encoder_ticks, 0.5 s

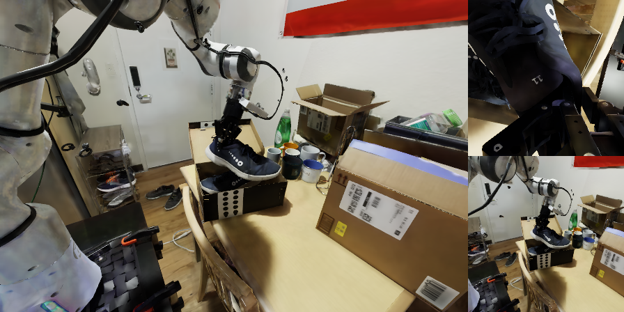R joints -17 28 39 -98 -15 92 -75, 507 144 242, -44 -13 -89, -88 -16 45, 14. Camera 181 -390 539, 51 72 -48, 82 -57 3
1854,2368,2492,938,1880,3098,1192,14

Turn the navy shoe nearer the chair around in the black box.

1840,2295,2523,822,1763,3131,968,0
